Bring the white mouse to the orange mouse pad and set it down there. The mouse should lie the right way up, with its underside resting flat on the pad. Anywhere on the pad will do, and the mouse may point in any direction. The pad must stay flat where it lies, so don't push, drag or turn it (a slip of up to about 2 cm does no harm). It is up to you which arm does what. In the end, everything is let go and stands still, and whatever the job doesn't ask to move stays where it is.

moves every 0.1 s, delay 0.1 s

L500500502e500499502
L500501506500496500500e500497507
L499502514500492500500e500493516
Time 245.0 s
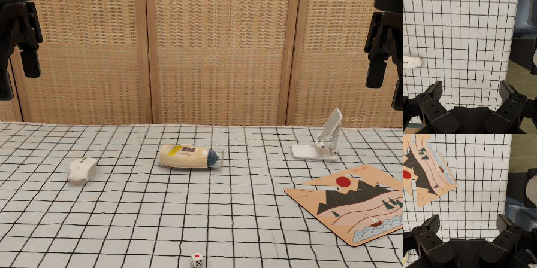C527 R560553375498600498495497400085e559466258 L435550378500600500499500400085e433466259

L498504523500487500500e501489527
L497507534499482500500e501484540
L496512543499477499500e501481554
L495517552498473499500e501480566
L494522558497469499500e501481576
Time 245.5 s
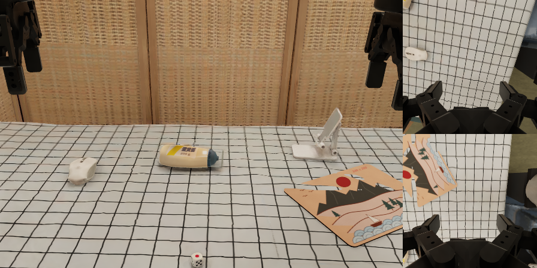C527 R560553375498600498495497400085e559466258 L435550386500600503517503401085e434463267

L493528564497466499500e500484584
L493534569497464499500e499488590
L492541572497462499500e498494595
L491548572497461499500e497501597
L490555572498460499500e497509598
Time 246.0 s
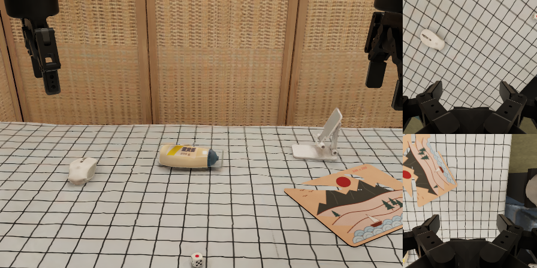C527 R560553375498600498495497400085e559466258 L433560407501600502556502417085e434459292

L489561570498460499500e496516597
L489565567498461499500e495523594
L489568563498462499500e495529590
L490570559498463499500e494534585
L491570554499464499500e494538578
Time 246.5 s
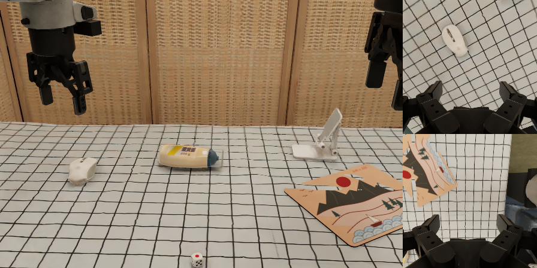C527 R560553375498600498495497400085e559466258 L430580429500600502588500452085e434463322

L492568548499467499500e494539570
L493564541499470499500e494539561
L494558535499473499500e494537552
L495550529500477499500e495533542
L496540523500482499500e495528533
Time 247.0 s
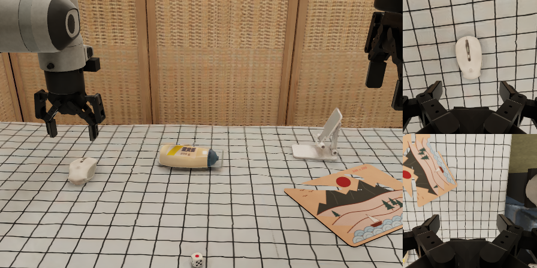C527 R560553375498600498495497400085e559466258 L427603442500600501599500487085e432475343

L498528517500487499500e496520523
L499516512500491499500e497513514
L500508509501494499500
L501504507501496499500
L501504505501497499500
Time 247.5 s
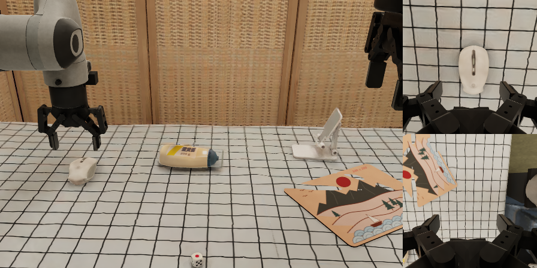C527 R560553375498600498495497400085e559466258 L426610446500600500600500499085e432480350

L501504504
L502505503
L502505502
L501505502
L501503502
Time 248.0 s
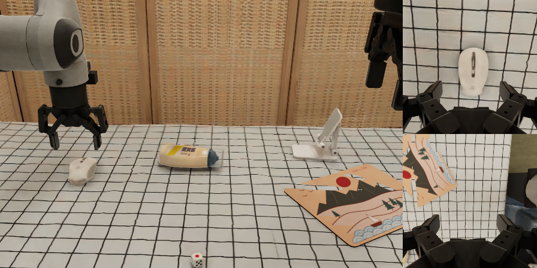C527 R560553375498600498495497400085e559466258 L427611447500600501600499501085e432481350

hold
hold
hold
hold
hold
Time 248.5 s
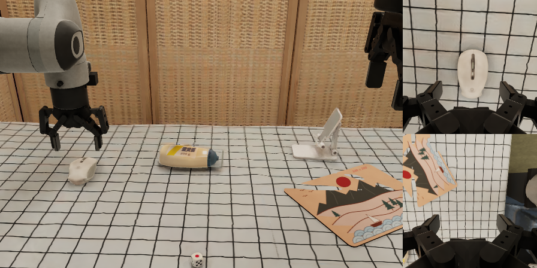C527 R560553375498600498495497400085e559466258 L427611448501600501600499502085e431482351

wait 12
L502506500500501500500
L503512502499502500500
L503520502
L502525503
L501527504
L500521506
L499518508
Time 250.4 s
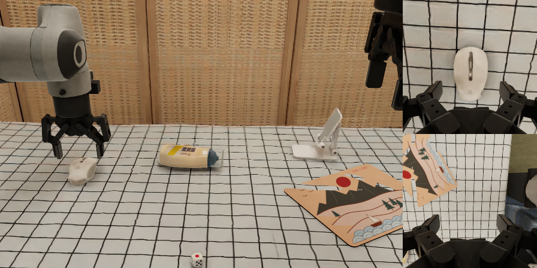C527 R560553375498600498495497400085e559466258 L428617446501600499600499501085e431484353

L499514509
L499513509
L499513508
L499512508
L499512507
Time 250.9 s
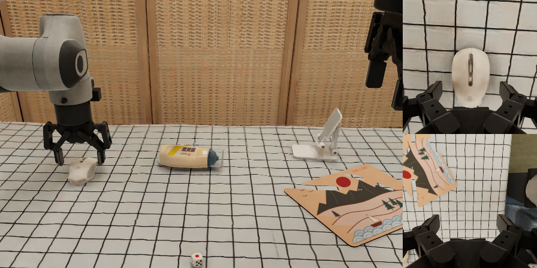C527 R560553375498600498495497400085e559466258 L428621446501600499600499501085e431486355

L499513508
L499511508
L499509508
L499506507
L499505507
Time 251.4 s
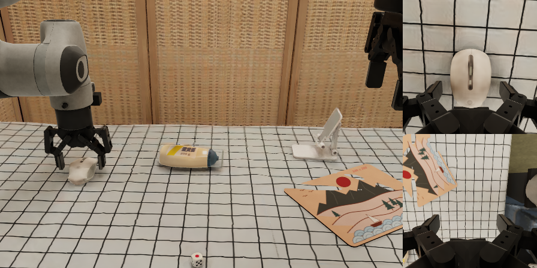C527 R560553375498600498495497400085e559466258 L428623447501600499600499501085e431487357

L499504506
L500503504
L500502502
hold
hold
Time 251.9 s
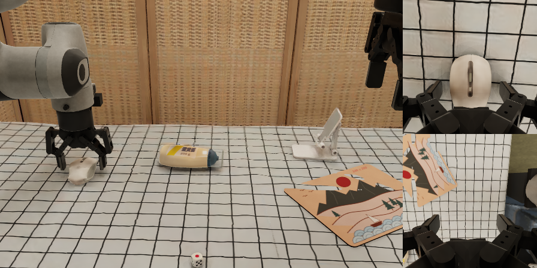C527 R560553375498600498495497400085e559466258 L428625448501600500600499501085e431489358

hold
L499499499
L499499499
L499499499
L499499499
L499499499
L499499499
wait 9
L500499499500500500460
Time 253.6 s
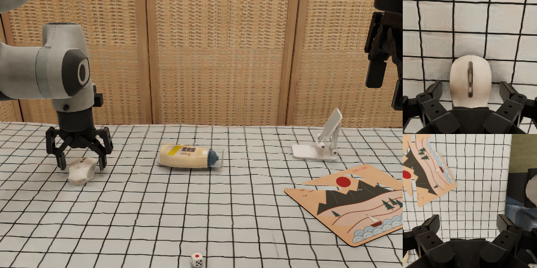C527 R560553375498600498495497400085e559466258 L428625448501600500600499500085e431489358

L500499499500500500460
L500499499500500500460
L500499499500500500460
L500499499500500500460
L500499499500500500460
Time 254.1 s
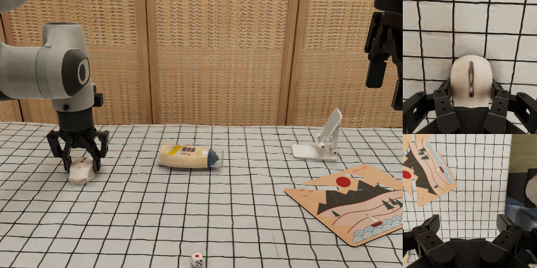C527 R560553375498600498495497400085e559466258 L428625449501600501600499500054e431489358

L500499499500500500460
L500499499500500500460
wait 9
L500489500
L501477500
L514460498500502500490
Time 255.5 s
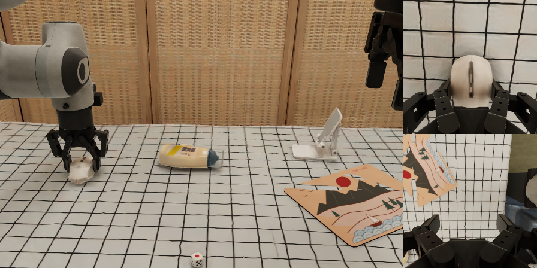C527 R560553375498600498495497400085e559466258 L428624449501600501600499500053e432488357

L527447494499505500490
L540452490498507499490
L549462487498508499490
L551475486498508499490
L536488487498506500490
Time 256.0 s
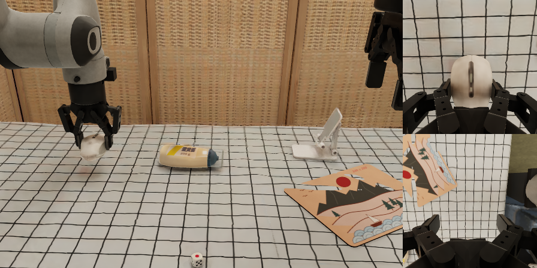C527 R560553375498600498495497400085e559466258 L439608448501600503600499492053e435480350

L534496488497505500490
L535499489497505500490
L541499490497506500490
L533498492498504500490
L537498492498505500490
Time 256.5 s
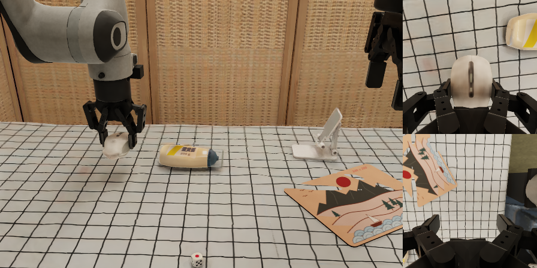C527 R560553375498600498495497400085e559466258 L453606445502600502598499482053e439478347

L538497492498505500490
L543498492498506500490
L534498493498504500490
L536498493498504501490
L538499493498505501490
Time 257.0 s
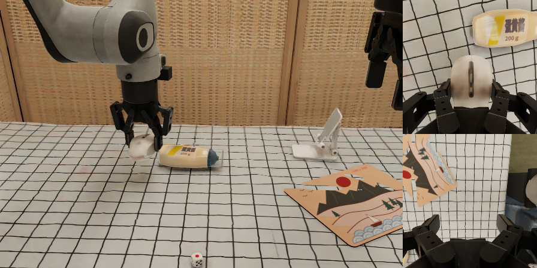C527 R560553375498600498495497400085e559466258 L467606442502600502596499474053e443478346

L543499493498506501490
L534499495498504500490
L536499495498504500490
L538499497498505500490
L543499497498506501490
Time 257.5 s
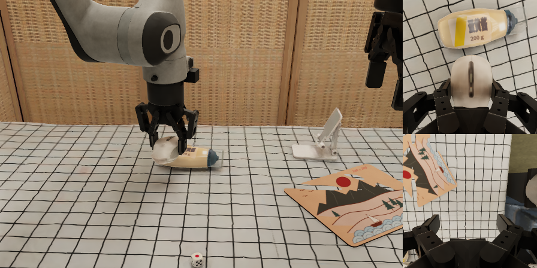C527 R560553375498600498495497400085e559466258 L481606439502600502594499465053e447478346

L535500499498504501490
L538501500497504501490
L540503501497505500490
L546504501497506500490
L537506503498504500490
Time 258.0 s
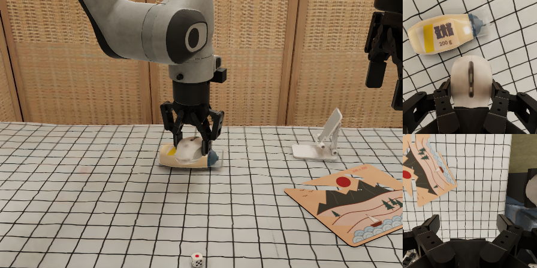C527 R560553375498600498495497400085e559466258 L494604436502600502590499457053e451478345

L540507503498504501490
L542507503498505501490
L547507502497506501490
L538507503497504500490
L540507503497504500490
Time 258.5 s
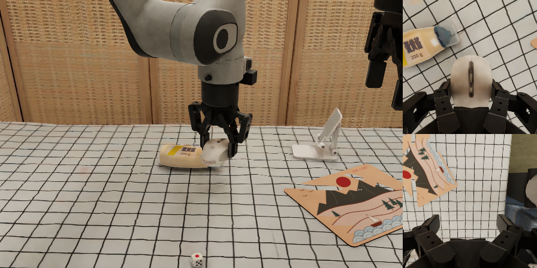C527 R560553375498600498495497400085e559466258 L509604433502600502586500448053e455480346

L542507503497504500490
L547507503498505501490
L539507504498504501490
L542507503498504501490
L544507502497505500490
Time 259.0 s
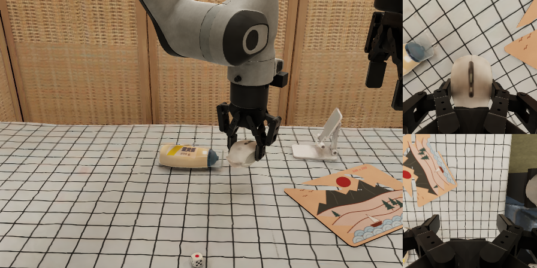C527 R560553375498600498495497400085e559466258 L522604431502600502581500441053e460483347

L548507502497505500490
L539507504497504500490
L541508503498504501490
L543508503498505501490
L549508502498506501490
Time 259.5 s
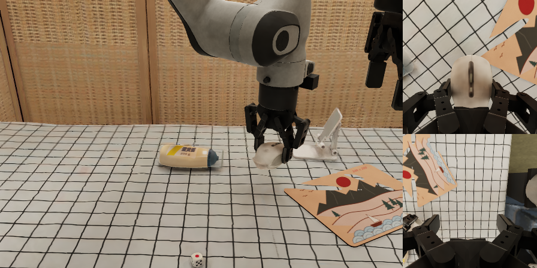C527 R560553375498600498495497400085e559466258 L536604429502600502576500435053e466487348

L540508503497504500490
L541512503497504500490
L542515503497505500490
L547517503497506500490
L539516503497505500490
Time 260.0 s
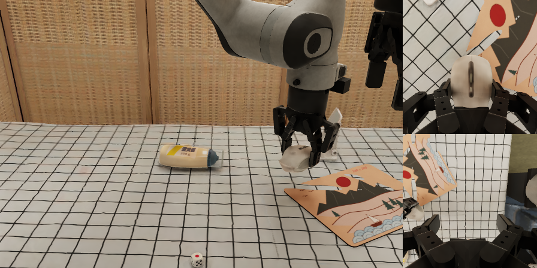C527 R560553375498600498495497400085e559466258 L550605426502600502570500429053e472493349

L539522503497505500490
L537527504498505500490
L531527505498505500490
L526530505497504500490
L521531506497503500490
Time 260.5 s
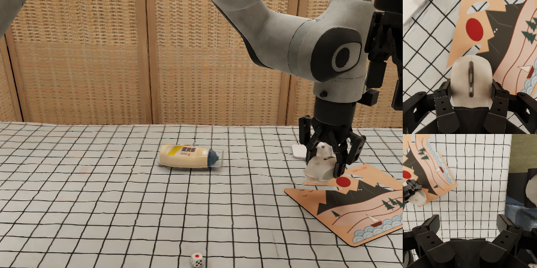C527 R560553375498600498495497400085e559466258 L562610424502600502565500424053e478502351

L516529507497502500490
L512526507497502500490
L509523507
L507520506
L506516506
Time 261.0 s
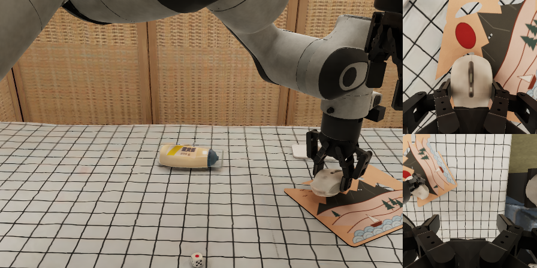C527 R560553375498600498495497400085e559466258 L566618424502600501564500423053e482509353

L505515505
L505515505
L504514505
L504514505
L504514505
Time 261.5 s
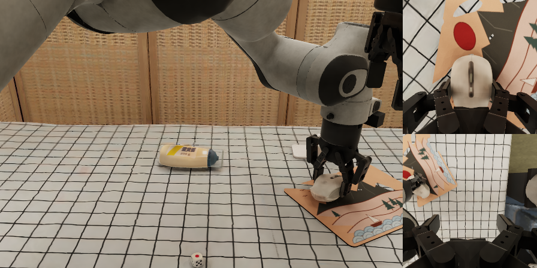C527 R560553375498600498495497400085e559466258 L567621424501600501563499423053e482511353

L504513505
L504511505
L505509505
L505508506
L505508506
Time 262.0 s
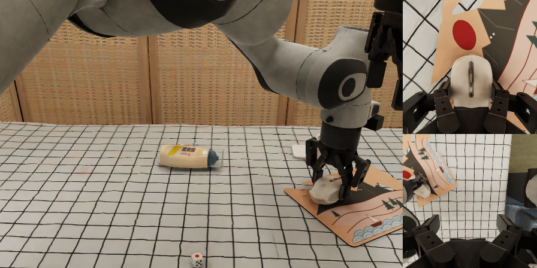C527 R560553375498600498495497400085e559466258 L567622424501600500563499423053e483512354

L505508506
L504507505
L503504504
L503502503
L502502502
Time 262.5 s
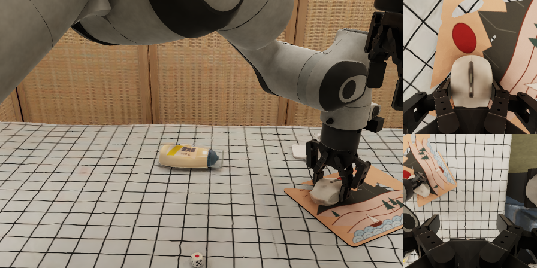C527 R560553375498600498495497400085e559466258 L567624425501600500563499422053e483515354

L502502502
L502502501
L501502501
L501502500
L501502500
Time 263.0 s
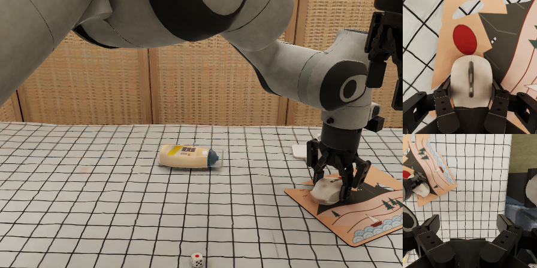C527 R560553375498600498495497400085e559466258 L568624426501600500563499422053e484515354

L501502500500500500532
L501502500500500500532
L501502500500500500532
L501501500500500500524
L501498500500500500515
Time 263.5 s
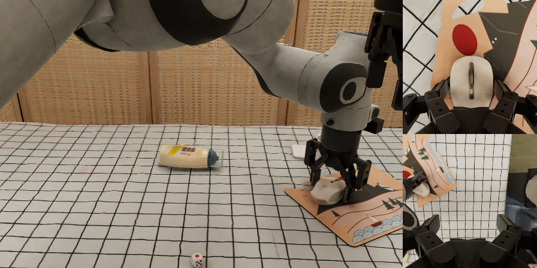C527 R560553375498600498495497400085e559466258 L568625426501600499563499422075e484516355

L501495500501500500506
L500495500
L499496499
L498497499
L498497499
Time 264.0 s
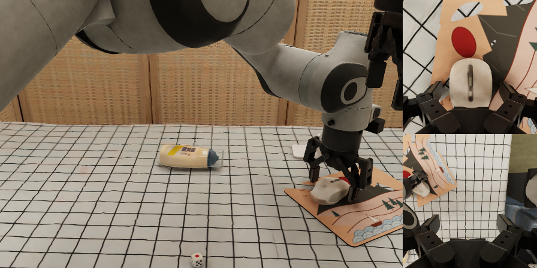C527 R560553375498600498495497400085e559466258 L568625426501600500563499422085e484517354

L497497499
L498498499
L498498499
L498492498
L497487498
L497474498
L497464497
L496456496
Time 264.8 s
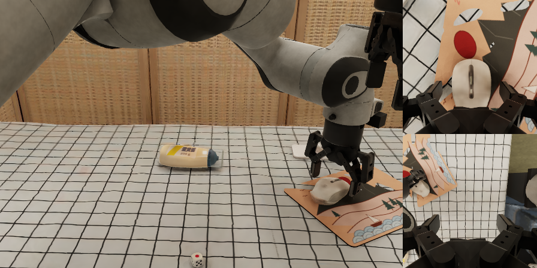C527 R560553375498600498495497400085e559466258 L569621427502600501563500422085e484514354

L495452494
L495459493
L495469492497499500500
L495484491496499500500
L496496491496499499500
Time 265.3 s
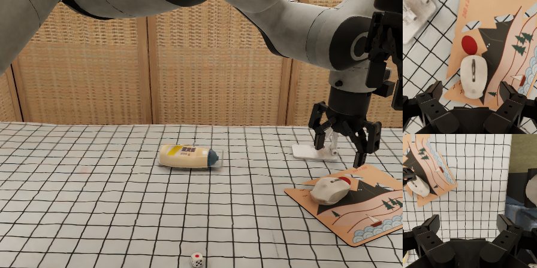C527 R560553375498600498495497400085e559466258 L569605428501600503562502422085e482507352

L497502491496499499500
L497504492496499499500
L498503493496499499500
L499502494496499498500
L499501495497499499500
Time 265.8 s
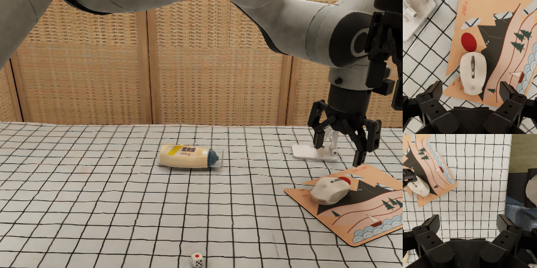C527 R560553375498600498495497400085e559466258 L568604427501600502563501422085e481506351

L499500497
L499499498
hold
hold
hold
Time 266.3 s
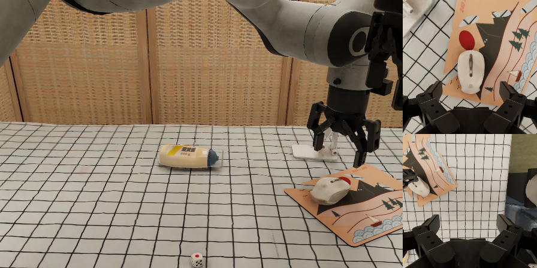C527 R560553375498600498495497400085e559466258 L568605426501600500563499423085e481506352

hold
hold
hold
hold
hold
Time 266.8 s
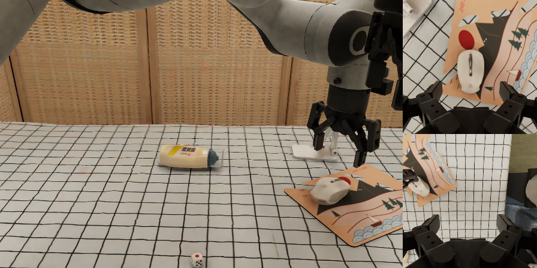C527 R560553375498600498495497400085e559466258 L568604426501600499563499422085e481505352

hold
hold
hold
hold
hold
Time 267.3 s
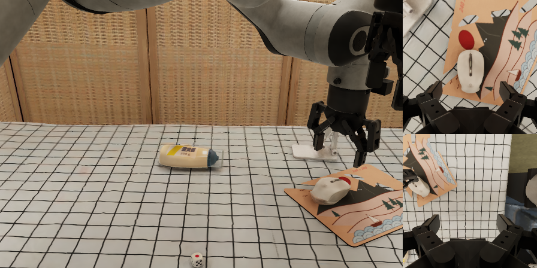C527 R560553375498600498495497400085e559466258 L568604426501600499563499422085e481505352

hold
hold
hold
hold
hold
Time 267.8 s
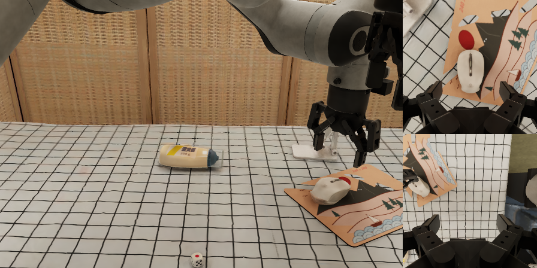C527 R560553375498600498495497400085e559466258 L568604426501600499563499422085e481505352

done
